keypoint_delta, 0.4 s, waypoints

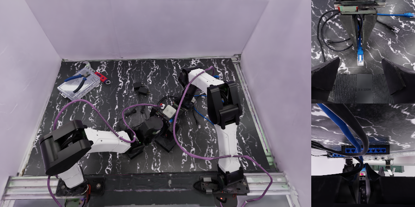R 85 785 410, -35 82 -45, 77 -1 -63, 10. L 58 763 377, 60 39 70, 76 1 -65, 86. Camera 843, 0 84 53, 100 0 0

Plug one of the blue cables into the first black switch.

R500500500508500494492500506 L472482486505505484514502495
